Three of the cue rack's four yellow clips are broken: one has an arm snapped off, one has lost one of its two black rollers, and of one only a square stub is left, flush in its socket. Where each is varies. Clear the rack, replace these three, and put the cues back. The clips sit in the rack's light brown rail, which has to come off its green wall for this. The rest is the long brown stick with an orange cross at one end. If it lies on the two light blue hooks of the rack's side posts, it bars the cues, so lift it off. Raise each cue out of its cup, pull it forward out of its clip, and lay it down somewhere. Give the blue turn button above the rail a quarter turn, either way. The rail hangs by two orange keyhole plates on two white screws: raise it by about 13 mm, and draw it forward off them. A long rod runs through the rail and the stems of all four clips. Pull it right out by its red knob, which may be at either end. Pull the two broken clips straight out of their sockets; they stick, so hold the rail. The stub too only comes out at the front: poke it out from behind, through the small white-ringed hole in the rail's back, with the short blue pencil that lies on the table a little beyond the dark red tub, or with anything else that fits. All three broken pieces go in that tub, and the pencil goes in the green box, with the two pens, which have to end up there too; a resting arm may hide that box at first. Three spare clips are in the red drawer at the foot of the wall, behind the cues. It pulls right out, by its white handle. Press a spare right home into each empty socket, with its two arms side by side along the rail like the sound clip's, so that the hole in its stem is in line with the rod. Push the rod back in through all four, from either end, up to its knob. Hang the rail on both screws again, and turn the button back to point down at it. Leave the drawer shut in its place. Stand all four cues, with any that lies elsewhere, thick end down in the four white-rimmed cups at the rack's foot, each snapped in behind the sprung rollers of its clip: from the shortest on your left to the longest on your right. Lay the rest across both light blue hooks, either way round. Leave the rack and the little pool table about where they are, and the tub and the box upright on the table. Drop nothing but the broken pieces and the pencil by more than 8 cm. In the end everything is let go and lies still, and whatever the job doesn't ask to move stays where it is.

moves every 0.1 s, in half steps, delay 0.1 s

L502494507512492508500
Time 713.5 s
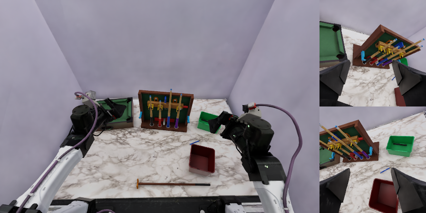C547 R568630350492526596594535499090 L450636376531513594580443481090

L504488514525486514500
L520492517536480523500
L531490516546478527500
L543496514544480528478
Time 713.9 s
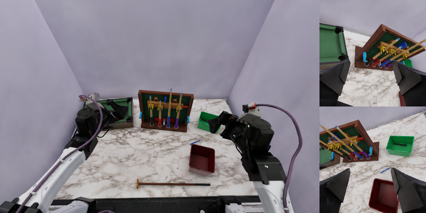C547 R568630350492526596594535499090 L453639377527509596584449481090

L549506514540484527478
L550512512534486525484
L553516512530488521483
L555518511527490518484
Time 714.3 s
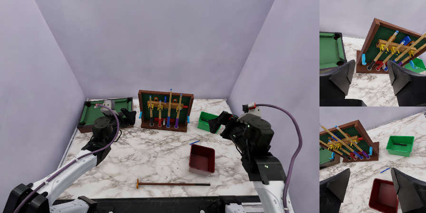C547 R568630350492526596594535499090 L463645378524501597590463478066

L557520510525492517487
L537506509522492511500
L537510509520494510486
L539514510518496510486
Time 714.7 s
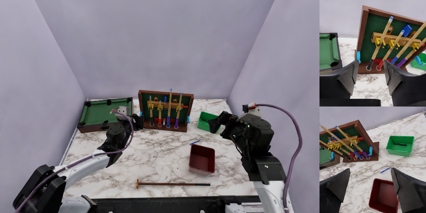C547 R568630350492526596594535499090 L473653379524498597593474476050

L553528509515498510490
L546526506511500509500
L545526510512498511495
L545520516514498512495
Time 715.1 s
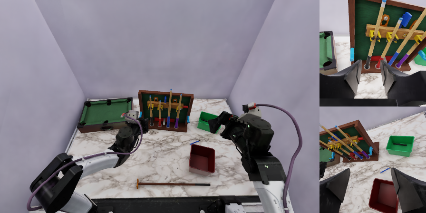C547 R568630350492526596594535499090 L481661380525498597595480475038

L557528520515498513500
L549514517514498512500
L551504521515498510500
L547494525516498512500
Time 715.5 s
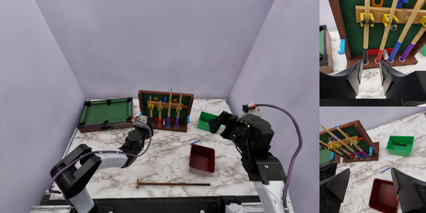C547 R568630350492526596594535499090 L488672381526502597596490474034

L550500528515500510500
L544508523511500512500
L538506520508502509500
L534494522508502507500
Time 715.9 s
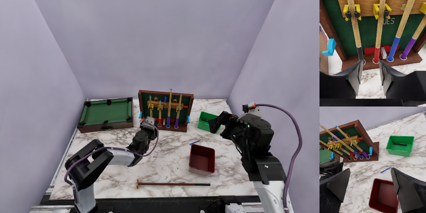C547 R568630350492526596594535499090 L494678384527503596596498473034

L531486522507502504500
L527488518506504502500
L525492517
L525494517
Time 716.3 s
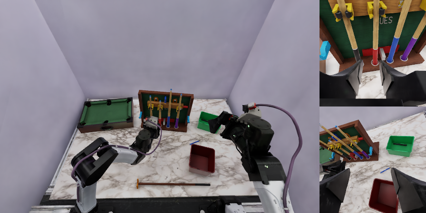C547 R568630350492526596594535499090 L496679386527502596596501473034

L524494518
L521492516
L518488516
L518484519503502497500
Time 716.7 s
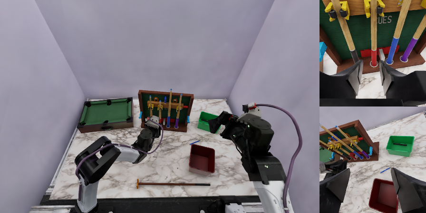C547 R568630350492526596594535499090 L498680388527503596596501473034

L515484516
L512486513
L511492509
L510492506
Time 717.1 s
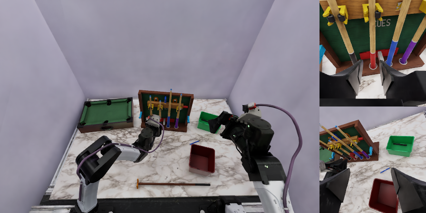C547 R568630350492526596594535499090 L499679389527502596596501473034

L512490508
L512490508
L510492506
L507496504
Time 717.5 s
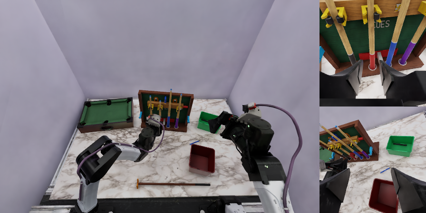C547 R568630350492526596594535499090 L500679390528501596596501472034

hold
hold
hold
hold
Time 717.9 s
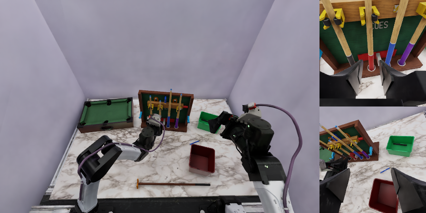C547 R568630350492526596594535499090 L501679390528501596596500472034

hold
L502498513
L507498525500502500500
L509498535
L505502539
L500504527
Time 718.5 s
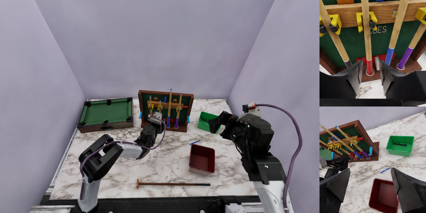C547 R568630350492526596594535499090 L502678394529500596596500471034

L501506523
L503506518
L503502521
L501502523
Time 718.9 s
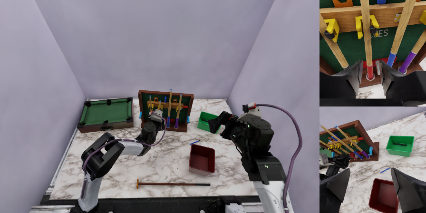C547 R568630350492526596594535499090 L503678397530501596596500470034

L498500520498498499500
L498498520
L500500518
L498502514
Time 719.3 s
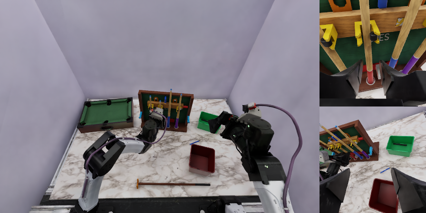C547 R568630350492526596594535499090 L504677400529501596596500471034

L496502507
L495504503
L496502502
L496502502
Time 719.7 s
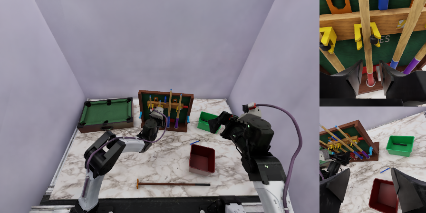C547 R568630350492526596594535499090 L504677401529501596596500471034

L496502502
L495500503
L496500502
hold
hold
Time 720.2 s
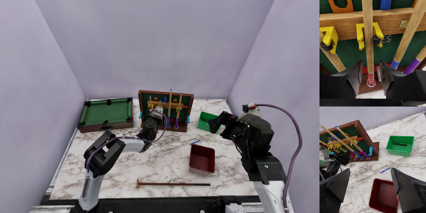C547 R568630350492526596594535499090 L504677402529501596596500471034

hold
hold
L501502498502498501466
L501502498502498501466
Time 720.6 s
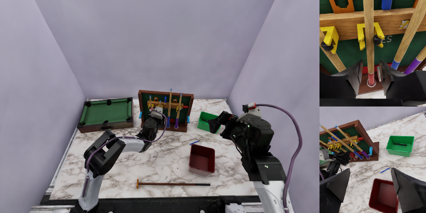C547 R568630350492526596594535499090 L504678402529501596596499471029

L501502498502498501477
L498502499502498501488
L497502500502498501488
L497502500502498501488
R507490514511512496500 L497498497495498506490
R512480529525524493500 L495494496489498509490
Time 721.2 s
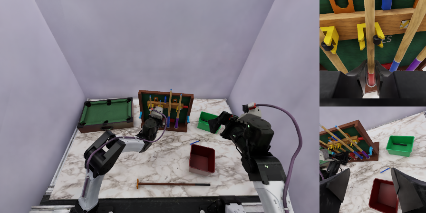C547 R568630350492526596594535499090 L504678402529501596596499471013

R501478541538532490500 L492472485495496506490
R496468550549538490500 L487450473499494502490
R482474548548532491484 L484446457503494497490
R472480544543526493484 L482444447507494495490
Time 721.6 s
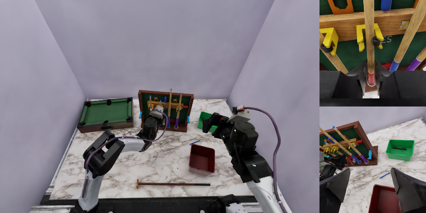C547 R563635355498519598595529497088 L503677401528503596596500472013

R464486538539520495488 L484446443508494494490
R478482528531516495500 L487456454508496494490
R476500521518506495493 L486468453501496496490
R473510513510498495494 L485478450496498499490
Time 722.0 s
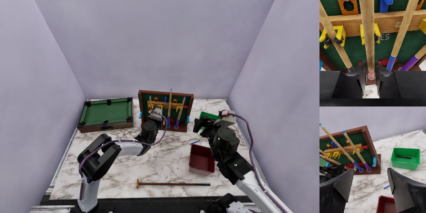C547 R554639360501507600597525497074 L502674395525502597597500475013

R466518508504492495495 L485486447492500501490
R453512520515498495487 L484504446478500504490
R444502536530506497487 L478522446465498507490
R438504544535508496478 L469528444459496507490
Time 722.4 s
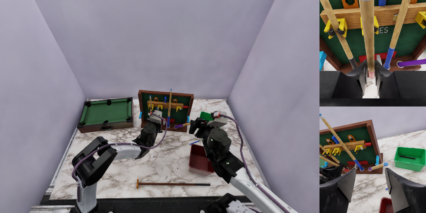C547 R548643362498505600598522501061 L501675390525507596597501475013

R439498545538508499486 L463530439457494507490
R452492540536508502490 L462528440459494507490
R465494525526504501494 L459524440459494507490
R473506516513502498495 L456518438462494507490
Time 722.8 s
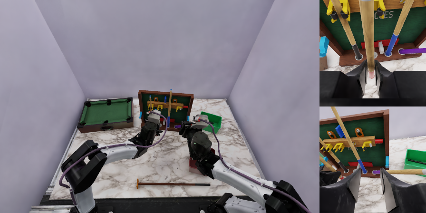C547 R536653369496498600599515504043 L497678384523525594597500477013

R475532510498498493500 L455512436462494507490
R462538525505500491495 L455490439466494502490
R449538540515502492495 L455474442469494496490
R452520540522504496500 L463468454476496494490
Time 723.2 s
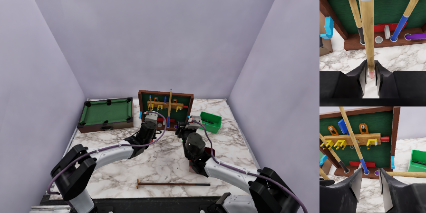C547 R531659372495498600599511505036 L491681376518542589598500480013

R458514535518502497500 L457468452473496495490
R467496532516502500500 L447476445466496497490
R471490530514502502500 L443484444464496498490
R463508539508500499500 L437478445466496497490
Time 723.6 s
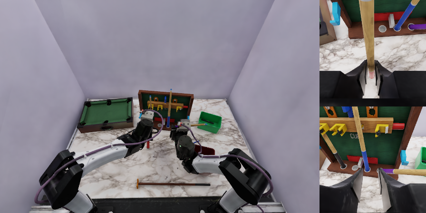C547 R525671377493498600600503507035 L485679370517553583598498482013

R459522544505500497500 L436472449470496495490
R459520544504500498500 L442470454473496495490
R467510540503498500500 L436474449470496495490
R474498536502498501500 L428482442467498495490
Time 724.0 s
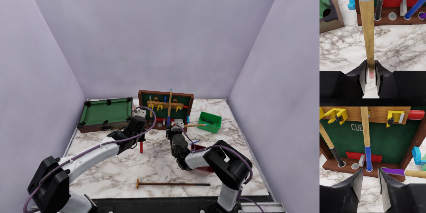C547 R520680382493501600600499507035 L476677365514564575599495485013

R479488533503498503500 L428492439466498497490
R482486532 L422500434464500498490
R489492528 L426506430462502498490
R493492526 L427510428460504500490
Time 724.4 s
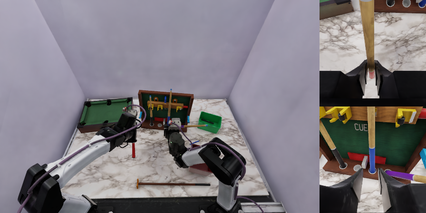C547 R518681385492501600600499508035 L465678360513575565599492490013

R496486523 L424514426460506500490
R495484517 L426518424460510503490
R495482514503502503500 L426520424460512503490
R497484513 L423528427462512504490
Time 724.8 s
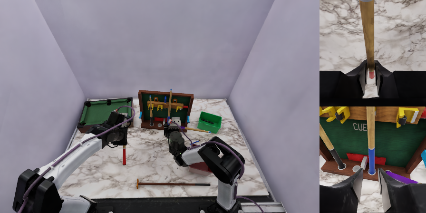C547 R518681387492502600600498508035 L453681353511585551599491493013

R497484513 L423534430462512504490
R494484513 L426538433465512504490
R494484513 L427548438463508505490
R494484513 L427560441459504507490
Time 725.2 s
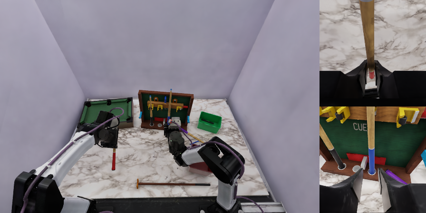C547 R518681387492502600600498508035 L440684349509592539600493494013

R496486510 L433562446461500508490
R500494506 L434570445455498509490
L440570442455496509490
L448560447458496508490
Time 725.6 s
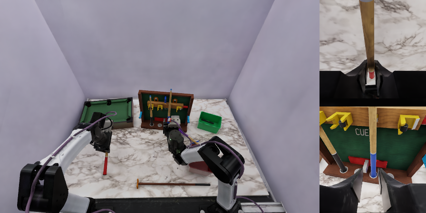C547 R517679388492500600600499508035 L429692346504597525600496498013

L460558452459494507490
L470550455462494507490
L481536462469496505490
L485528468476496503490
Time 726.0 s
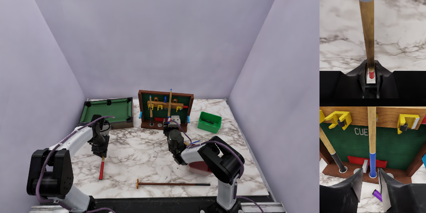C547 R517679388493500600600499507035 L424702343501600510600499502013

L490520478483498504490
L492518482485498502490
L492518485487498502490
L493514486490498502490
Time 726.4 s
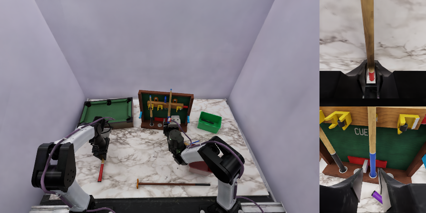C547 R517679388493500600600499507035 L423706342500600503600500503013

L495512488493498502490
L496514486494498500490
L498518485493498499490
L498518485493498499490
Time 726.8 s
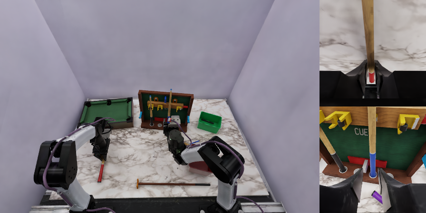C547 R517679388493500600600499507035 L423708342500600501600500503013

L496514483494498500490
L497512482494498500490
L497508482
L497506482494498500490
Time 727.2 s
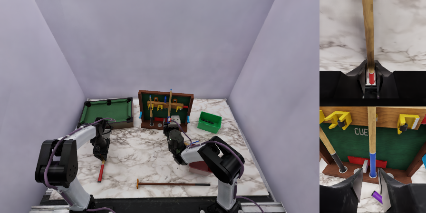C547 R517679388493500600600499507035 L423709342500600501600500503013

L497506482494498500490
L497506482494498500490
L497506482494498500490
L499504483494498500490
L499500486
